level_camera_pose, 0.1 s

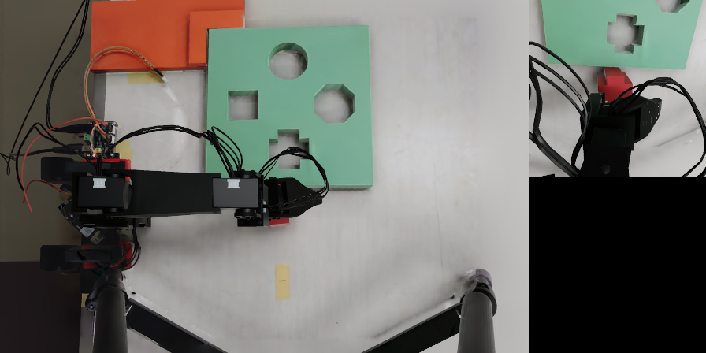R -16 477 45, 16 99 1, 98 -16 8, 50. Camera 542, -6 99 15, 100 6 0
R496619261516599501598484508050

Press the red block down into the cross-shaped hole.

R496621261516599501598484508040
